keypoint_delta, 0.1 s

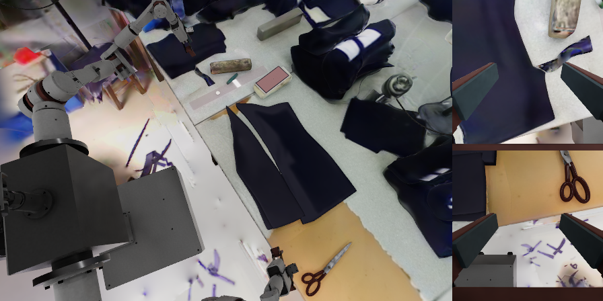R 219 967 -116, 35 93 14, 35 0 -94, 78. L -172 981 874, 29 95 7, 24 0 -97, 78. Base. Camera 1093, 0 95 32, 100 0 0

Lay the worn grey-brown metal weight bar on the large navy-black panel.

R500500500500500500500500500 L500500500500500500500500500 B509497495
